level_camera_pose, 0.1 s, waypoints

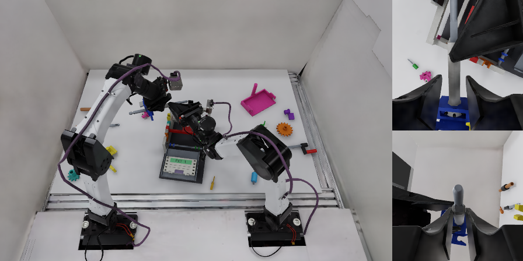R -93 736 570, -56 -12 82, -4 99 11, 16. L -134 721 565, 53 81 26, 27 12 -95, 35. Camera 946, 0 85 53, 100 0 0
R477684393444488582496599511016 L467680391553581526527512405035

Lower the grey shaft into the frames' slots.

R477684393444488582496599512000 L467680391553581524526512404000
